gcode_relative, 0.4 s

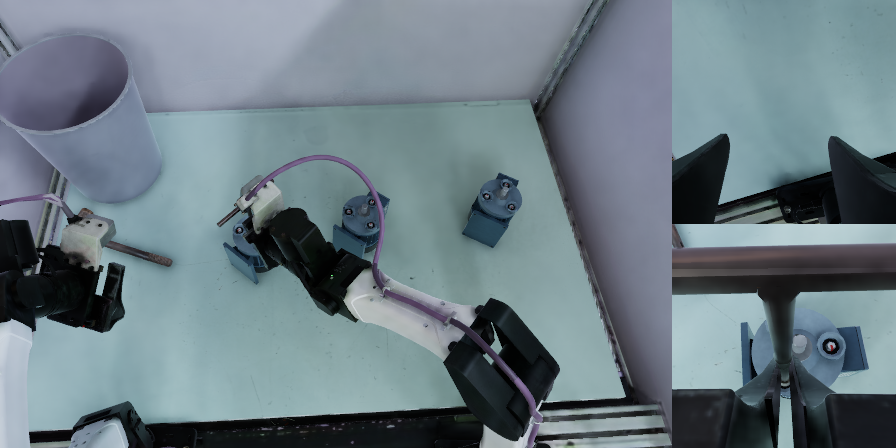R 347 124 159, 62 69 -38, 75 -67 1, 7. L 199 355 175, 48 -12 -87, -25 -97 0, 69. Camera -41 -21 926, 47 0 -88, 4 -100 2

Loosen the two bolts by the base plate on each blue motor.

T1 G91 G1 X-1.1 Y-0.3 Z-11.3 A-1.3 B1.3 C0.5 S0.0
T2 G91 G1 X0.0 Y0.0 Z0.0 A0.0 B0.0 C0.0 S70.3
